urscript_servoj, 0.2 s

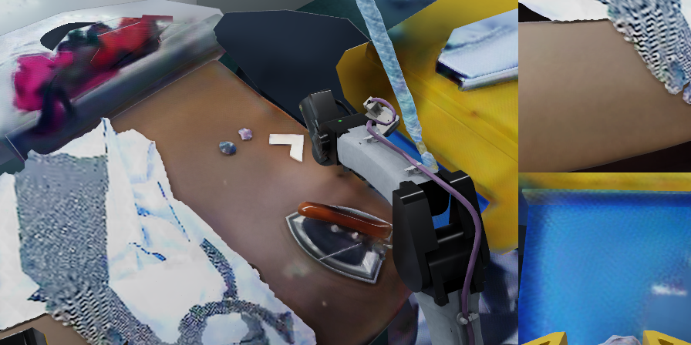R joints -2 139 112 -43 47 60, 525 -371 60, 21 -74 -64, -95 -30 4, 28. L joints 14 77 98 -84 7 12, 272 277 306, 47 -1 -88, 0 -100 1, 93. Camera 76 50 805, 53 -21 -82, -36 -93 0
servoj([-0.0378, 2.4253, 1.9632, -0.7552, 0.8217, 1.0503]) # right
rq_move(179) # right
servoj([0.2410, 1.3435, 1.7164, -1.4690, 0.1209, 0.2093]) # left
rq_move(0) # left

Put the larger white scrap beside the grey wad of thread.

servoj([0.0349, 2.3652, 2.0414, -0.7116, 0.8343, 0.8801]) # right
rq_move(255) # right
